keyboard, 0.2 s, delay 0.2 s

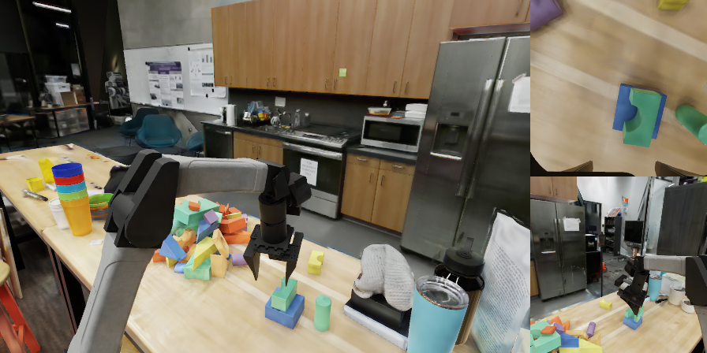R 19 433 545, 7 98 19, 96 -2 -28, 68. Camera 556, 0 33 95, 100 -1 0

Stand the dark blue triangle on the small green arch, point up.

> a21 r7 w9 i1 q5 j1
